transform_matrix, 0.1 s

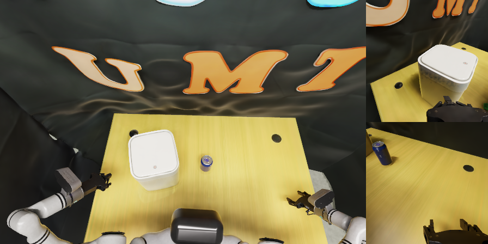R 247 -513 120, 50 27 -82, 50 -86 2, 64. L 263 350 323, 60 -50 -62, -63 -78 1, 0. Camera 33 15 1216, 49 3 -87, 4 -100 -1
right matrix: 0.704 0.502 0.502 0.247 0.421 -0.865 0.274 -0.513 0.572 0.018 -0.820 0.120; gripper: 0.064
left matrix: 0.492 -0.627 0.604 0.263 -0.382 -0.779 -0.497 0.350 0.782 0.014 -0.623 0.323; gripper: 0.000

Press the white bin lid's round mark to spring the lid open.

left matrix: 0.409 -0.777 0.479 0.275 -0.513 -0.629 -0.584 0.292 0.755 -0.007 -0.655 0.347
